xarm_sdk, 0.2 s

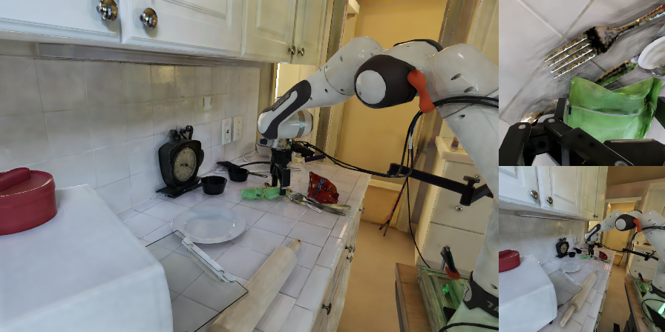R 548 -419 18, -1 2 -100, -55 84 2, 87. Camera 325 624 455, 30 -90 -31, -94 -33 6
arm.set_servo_cartesian([548.0, -419.1, 18.4, 178.8, -0.2, -146.9])
arm.set_gripper_position(847)

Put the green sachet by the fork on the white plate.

arm.set_servo_cartesian([547.0, -419.9, 15.8, 180.2, 0.1, -146.9])
